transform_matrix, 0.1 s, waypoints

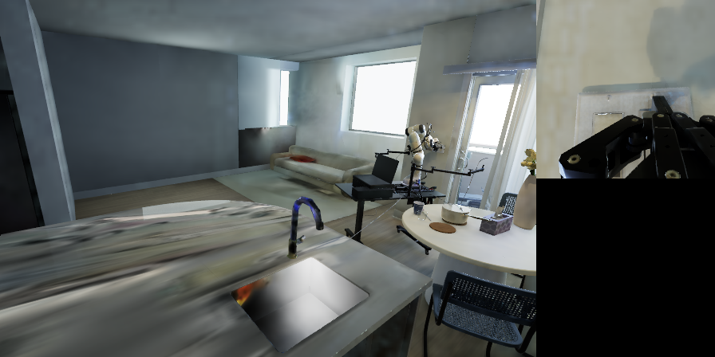R -363 539 377, -23 74 -63, -96 -28 2, 0. Camera 2822 -2264 1034, -95 15 -28, 16 99 0
matrix: 0.159 -0.959 -0.233 -0.363 -0.607 -0.282 0.743 0.539 -0.778 0.023 -0.627 0.377; gripper: 0.000

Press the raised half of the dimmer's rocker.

matrix: 0.159 -0.959 -0.235 -0.360 -0.608 -0.283 0.742 0.528 -0.778 0.025 -0.628 0.377; gripper: 0.003
